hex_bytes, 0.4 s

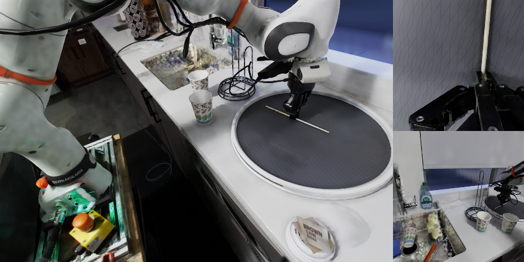R 259 452 509, 1 100 0, 76 0 65, 3. Camera 676, -11 67 73, 99 16 0

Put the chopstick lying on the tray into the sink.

8387D067B800800800FFE
